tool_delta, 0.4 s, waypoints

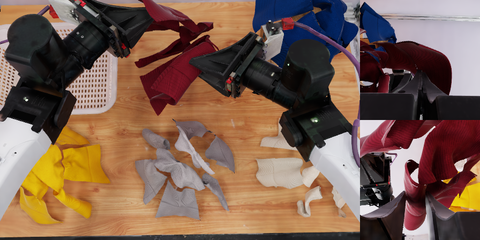R 36 514 260, -79 20 59, 18 98 -10, 28. L -54 434 318, 65 1 76, 0 -100 2, 0. Camera 823, 0 96 28, 100 0 0

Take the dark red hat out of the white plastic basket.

R498497499501498499472 L496490498501499500500
